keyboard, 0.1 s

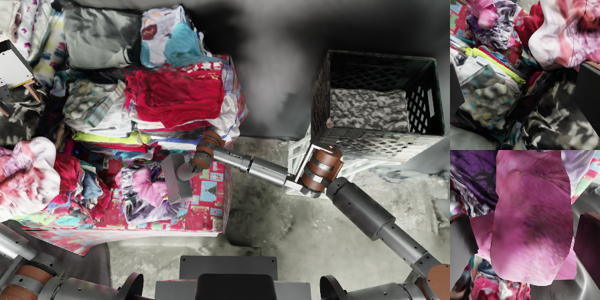R -209 1090 287, -51 86 -2, 24 12 -96, 64. L -514 717 404, 13 97 -22, -87 0 -49, 71. Camera 1268, 0 93 36, 100 0 0

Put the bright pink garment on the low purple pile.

R> d3 r4
